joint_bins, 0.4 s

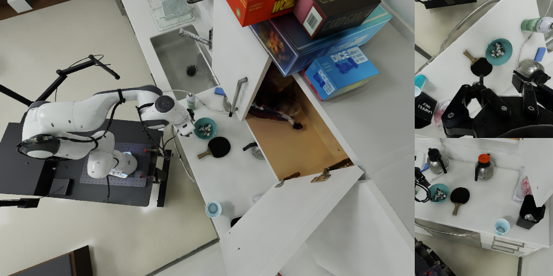R joints 4 -22 13 -131 11 123 21, 471 170 365, 20 13 -97, 17 97 17, 66. Camera 576 -192 1296, -2 31 -95, 100 6 0

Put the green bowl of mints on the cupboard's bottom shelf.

135 159 121 138 146 159 79 116
